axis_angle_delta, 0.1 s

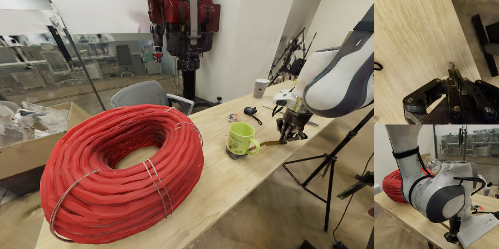R 419 -178 28, 0 -8 -100, -89 46 -3, 5. Camera 303 370 408, 70 -42 -58, -53 -85 -4

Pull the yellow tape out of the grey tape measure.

position: -0.8 -4.1 0.1; rotation: 0.26 0.43 0.86 1.8; gripper: 0.0
